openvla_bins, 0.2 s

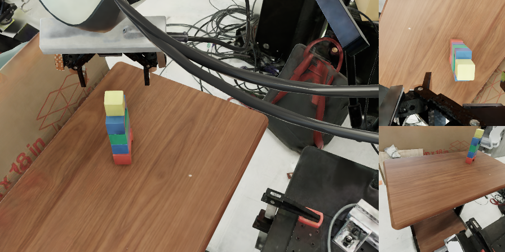R -108 -64 686, -1 61 79, -100 3 -4, 88. Camera 707, 0 -60 -80

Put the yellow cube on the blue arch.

131 129 126 128 128 128 255
